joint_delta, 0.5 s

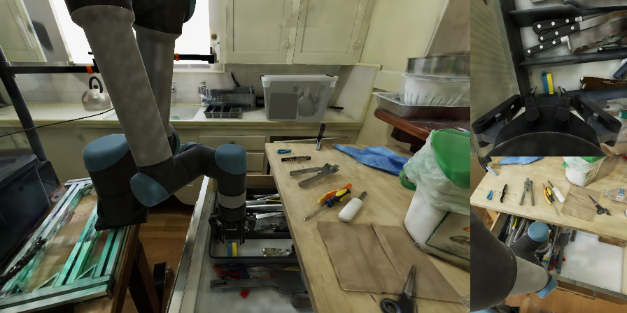R joints -229 -73 149 -166 -89 -119, 315 -154 -116, 1 0 -100, 94 -34 1, 47. Camera 212 -550 383, 23 85 -46, 97 -25 1

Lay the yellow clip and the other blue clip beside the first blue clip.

R511541499463490463500
